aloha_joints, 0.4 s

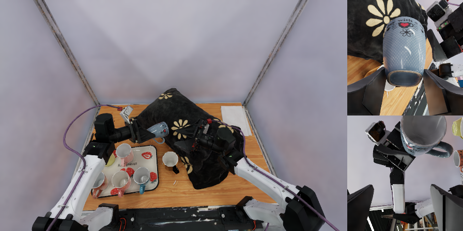R joints 32 71 45 25 -31 100, 267 -4 316, 46 89 -1, -18 7 -98, 80. L joints -7 69 59 -12 52 -27, 301 123 292, 46 -86 -23, -55 -48 68, 53. Camera -66 33 891, 62 -3 -79, -4 -100 1
[-0.123, 1.205, 1.037, -0.208, 0.916, -0.468, 0.62, 0.556, 1.246, 0.791, 0.440, -0.537, 1.738, 0.94]

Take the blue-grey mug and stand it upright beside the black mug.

[-0.075, 1.216, 0.979, -0.042, 1.006, -1.448, 0.14, 0.556, 1.246, 0.790, 0.440, -0.537, 1.738, 0.95]
